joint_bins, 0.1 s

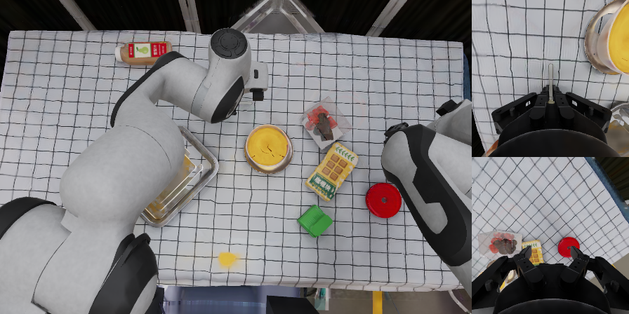R joints -24 11 4 -129 -1 139 -22, 507 -437 153, 0 0 -100, -67 -74 0, 85. L joints -20 48 -3 -87 3 136 17, 660 -18 29, 1 0 -100, -100 -8 -1, 8. Camera 347 -50 911, 17 1 -99, 7 -100 0

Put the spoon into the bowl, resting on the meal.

128 128 128 128 128 128 128 255 126 121 128 125 126 124 115 0
